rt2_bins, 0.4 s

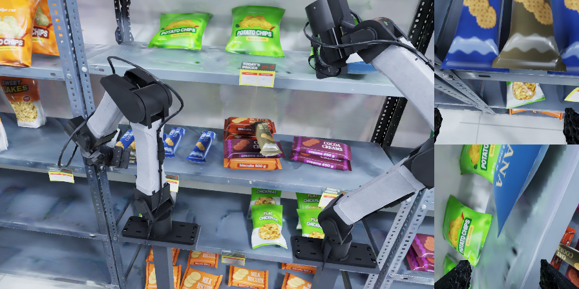R 225 -159 465, 95 -14 -27, -30 -29 -91, 53. L 240 463 71, 73 6 -68, 6 -100 -3, 92. Camera -566 20 636, 86 10 -50, 13 -99 3

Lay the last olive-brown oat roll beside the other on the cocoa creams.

0 128 128 128 128 128 128 113 128 128 128 128 128 127 1
